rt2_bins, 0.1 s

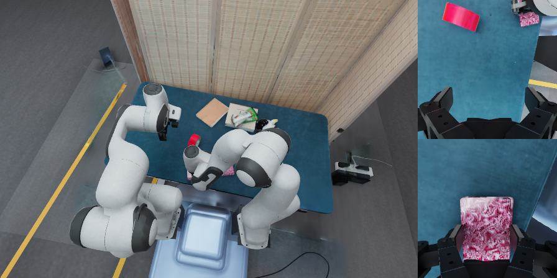R 214 104 35, 0 -1 -100, -98 -18 0, 54. L 334 253 314, 1 1 -100, -100 0 -1, 85. Camera -169 12 1244, 46 2 -89, 9 -100 2

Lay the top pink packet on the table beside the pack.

0 127 128 125 128 128 128 148 128 128 128 128 128 128 0
